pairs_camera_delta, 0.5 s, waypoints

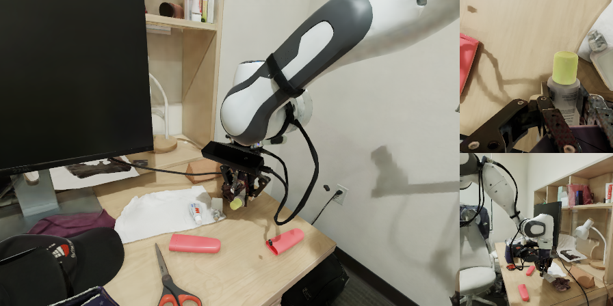R 33 125 623, -5 90 43, -84 -27 47, 30. Camera 440, 9 -90 -43

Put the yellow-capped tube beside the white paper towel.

position x=+26 y=+35 z=+24 rotation rx=-1.4 ry=+16.2 rz=+9.9 grip=-30
